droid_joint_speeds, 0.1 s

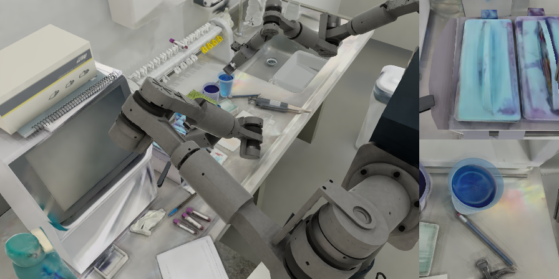R joints -50 81 73 -106 1 115 36, 582 -307 178, 55 -33 -77, -15 -94 30, 81. L joints -14 84 27 -112 -42 80 -142, 524 106 169, 77 0 -64, -1 -100 -1, 81. Camera 15 649 961, 39 -55 -73, -82 -58 0

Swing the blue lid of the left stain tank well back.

[0.18, 0.02, -0.96, -0.06, -0.36, -0.53, 0.73, 0.00, 0.00, 0.00, 0.00, 0.00, 0.00, 0.00, 0.00, 0.00]
